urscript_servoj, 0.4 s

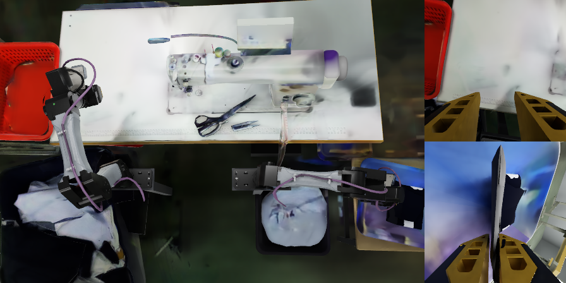R joints -96 163 84 29 3 -87, -64 -772 93, -12 -62 -78, -14 -77 63, 9. L joints 19 69 67 -61 5 8, 269 327 519, 45 7 -89, 17 -99 0, 43. Camera -122 -200 1679, 19 9 -98, 1 -100 -9
servoj([-1.6758, 2.8525, 1.4614, 0.4983, 0.0528, -1.5103]) # right
rq_move(231) # right
servoj([0.3286, 1.2056, 1.1699, -1.0694, 0.0794, 0.1388]) # left
rq_move(138) # left

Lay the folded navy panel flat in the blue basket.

servoj([-1.6760, 2.8564, 1.4611, 0.4975, 0.0536, -1.5059]) # right
rq_move(197) # right
rq_move(140) # left
